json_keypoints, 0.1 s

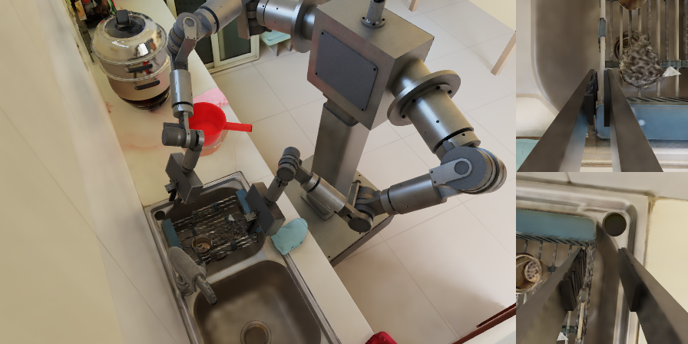R 703 -135 63, 44 -5 -90, -8 -100 2, 29. L 538 103 18, 41 -7 -91, -18 -98 0, 6. Base. Camera 899 628 1228, -36 -48 -80, -80 60 0
{"right": {"points": [650.9, -128.5, 170.3, 705.4, -110.5, 62.1, 701.5, -159.6, 63.2]}, "left": {"points": [488.8, 112.3, 127.0, 536.0, 90.8, 18.1, 540.7, 116.0, 18.2]}, "base": [0.0, 0.0, 0.000]}

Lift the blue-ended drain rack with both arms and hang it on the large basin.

{"right": {"points": [649.7, -107.0, 135.3, 708.5, -92.9, 28.9, 701.1, -140.5, 29.4]}, "left": {"points": [488.9, 112.4, 127.1, 536.2, 91.1, 18.1, 540.8, 115.9, 18.2]}}
